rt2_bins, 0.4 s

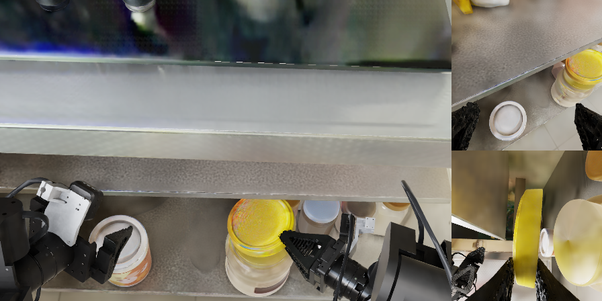R 399 -160 226, 58 81 -9, 2 -13 -99, 21. L 371 127 352, 73 -44 -52, -50 -86 2, 93. Camera 35 -69 1099, 52 2 -85, 3 -100 0

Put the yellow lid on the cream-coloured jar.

0 127 128 115 129 128 129 212 128 128 128 128 128 128 0
